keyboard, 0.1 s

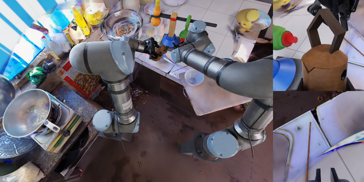R 241 871 643, -9 99 8, -45 -12 88, 18. L 85 833 690, 77 60 19, -5 36 -93, 58. Camera 973, -10 91 41, 99 11 0

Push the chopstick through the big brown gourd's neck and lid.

R> x1 L> x40
